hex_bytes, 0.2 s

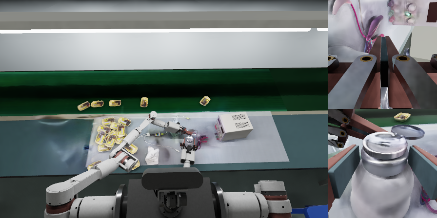R 197 1262 566, 17 31 94, 98 0 -18, 55. L 207 1266 613, 91 41 -11, 41 -91 -5, 0. Camera 1338, 1 84 54, 100 -2 0

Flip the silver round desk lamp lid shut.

80080080080080080092E80289386C7F7802806FFF
